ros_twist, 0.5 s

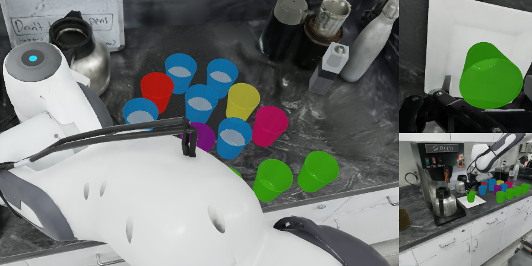R 623 227 97, 17 3 -98, -16 99 0, 88. Camera 178 164 854, 49 -26 -83, -24 -96 15

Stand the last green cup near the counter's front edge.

twist: {linear: {x: 0.001, y: 0.001, z: 0.000}, angular: {x: 0.00, y: 0.00, z: 0.00}}
gripper: {position: 0.088}
